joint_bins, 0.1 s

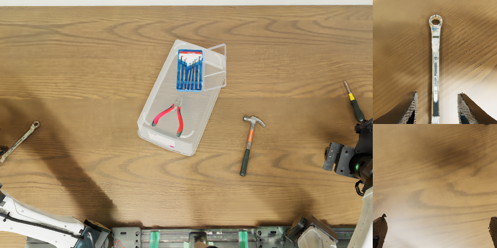R joints -38 57 42 -50 -12 -24, 201 -368 135, 44 -10 -89, -21 -98 0, 91. L joints 62 123 92 -67 34 104, 249 544 68, 43 -36 -83, -62 -78 1, 36. Camera 26 35 898, 32 -1 -95, -1 -100 0

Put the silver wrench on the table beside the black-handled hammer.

128 128 128 128 128 128 250 128 128 128 128 128 128 98
